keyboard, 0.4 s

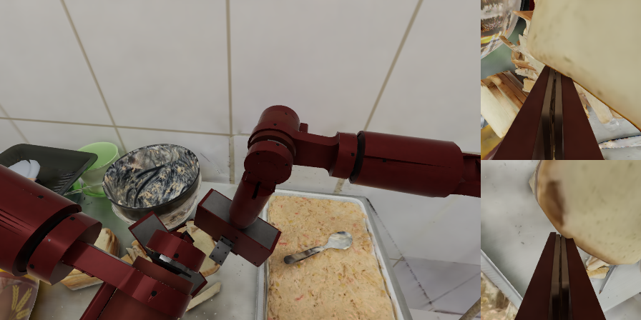R -33 458 238, -24 96 11, -85 -26 45, 0. L -153 459 222, -32 86 39, 64 51 -58, 0. Base. Camera 569, 0 66 75, 100 0 0

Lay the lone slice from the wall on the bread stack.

B -2 19 0.0
